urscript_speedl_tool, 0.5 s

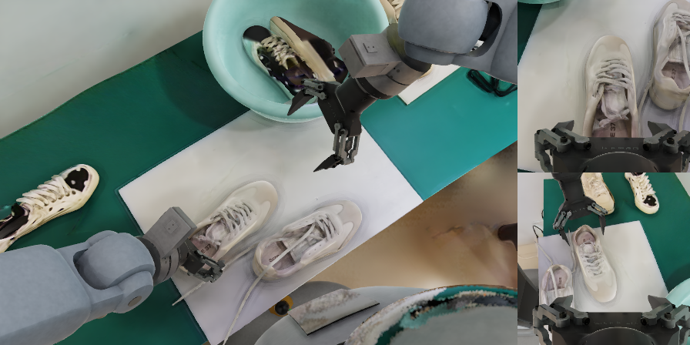R 69 712 272, -49 85 -20, -37 1 93, 103. L -100 876 140, 28 92 27, 69 1 -72, 102. Camera 952, 0 95 30, 100 0 0

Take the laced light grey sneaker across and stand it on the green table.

speedl(in_tool([0.000, 0.000, 0.000, 0.00, 0.00, 0.00]), a=5) # right
rq_move(0) # right
speedl(in_tool([0.003, 0.001, 0.086, 0.00, 0.00, 0.00]), a=5) # left
rq_move(1) # left
